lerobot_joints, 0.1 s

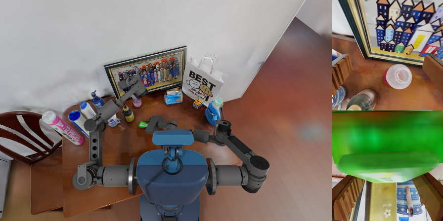R joints -10 114 -44 -118 -30 3, 417 188 21, 27 72 -64, -93 36 1, 45. L joints -38 86 -53 -66 93 -73, 602 285 301, 58 31 -75, 48 -88 1, 68. Camera -141 26 1219, 50 0 -87, 0 -100 0
{"right_j1.pos": -10.3, "right_j2.pos": 113.9, "right_j3.pos": -44.4, "right_j4.pos": -117.8, "right_j5.pos": -30.1, "right_j6.pos": 3.2, "right_grip.pos": 67, "left_j1.pos": -38.4, "left_j2.pos": 86.2, "left_j3.pos": -52.7, "left_j4.pos": -65.9, "left_j5.pos": 93.4, "left_j6.pos": -73.2, "left_grip.pos": 100}

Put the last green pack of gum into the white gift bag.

{"right_j1.pos": -9.8, "right_j2.pos": 113.7, "right_j3.pos": -44.4, "right_j4.pos": -118.0, "right_j5.pos": -30.6, "right_j6.pos": 3.1, "right_grip.pos": 0, "left_j1.pos": -38.4, "left_j2.pos": 86.2, "left_j3.pos": -52.7, "left_j4.pos": -65.9, "left_j5.pos": 93.4, "left_j6.pos": -73.2, "left_grip.pos": 100}
